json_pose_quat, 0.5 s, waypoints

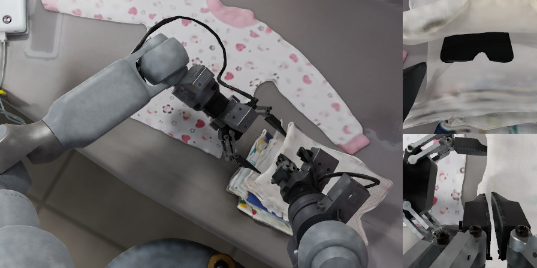R 372 10 167, 48 38 -79, 0 -90 -43, 7. L 384 26 99, -15 -93 -34, -99 16 -1, 93. Camera 152 65 1149, 19 10 -98, 47 -88 0
{"right": {"position": [0.372, 0.010, 0.167], "rotation": [0.216, -0.944, 0.056, -0.244], "gripper": 0.007}, "left": {"position": [0.384, 0.026, 0.099], "rotation": [0.434, 0.530, -0.626, 0.373], "gripper": 0.093}}

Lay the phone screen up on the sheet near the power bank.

{"right": {"position": [0.372, 0.011, 0.167], "rotation": [0.215, -0.944, 0.056, -0.244], "gripper": 0.000}, "left": {"position": [0.382, -0.020, 0.082], "rotation": [0.435, 0.530, -0.627, 0.370], "gripper": 0.088}}
